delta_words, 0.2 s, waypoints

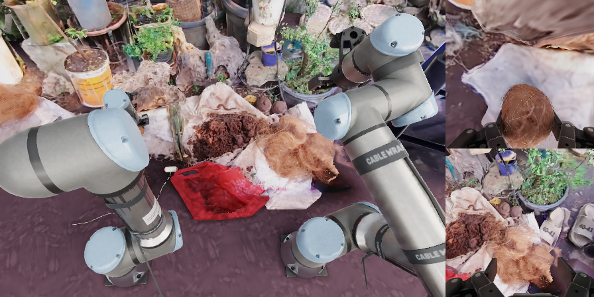R 308 535 568, -1 88 48, 100 -2 6, 88. L -383 851 676, -14 92 36, 92 -1 38, 65. Camera 942, -1 83 56, 100 1 0

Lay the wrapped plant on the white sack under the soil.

L right 7 down 11 away 3 tipaway 0 close 40
